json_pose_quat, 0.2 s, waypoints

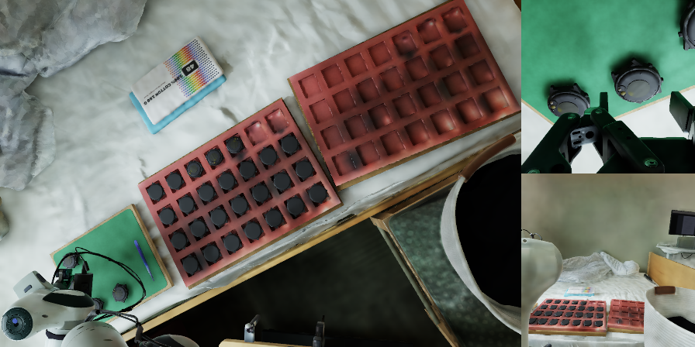R 786 -212 54, 32 -2 -95, 3 100 -1, 62. Camera -6 -457 1137, 20 -8 -98, -98 -2 -20
{"arm": {"position": [0.786, -0.212, 0.054], "rotation": [0.162, 0.016, 0.987, -0.006], "gripper": 0.062}}

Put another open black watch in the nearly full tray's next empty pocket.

{"arm": {"position": [0.786, -0.213, 0.055], "rotation": [0.163, 0.018, 0.986, -0.005]}}
